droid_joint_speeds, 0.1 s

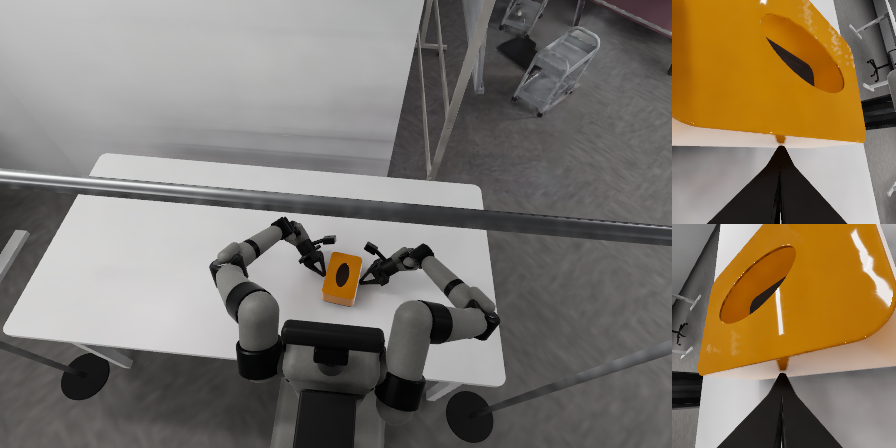R joints -31 47 -50 -93 37 37 -69, 354 -75 46, -35 79 -51, 71 -13 -69, 0. L joints -45 29 -61 -66 25 22 -89, 373 63 44, -61 -61 -51, -71 13 69, 0. Camera -191 -10 1275, 53 3 -85, 9 -100 2

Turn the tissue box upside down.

[-0.01, 0.26, 0.02, -0.40, 0.06, -0.06, 0.22, 1.00, -0.07, 0.40, -0.11, -0.57, 0.30, 0.01, 0.38, 1.00]
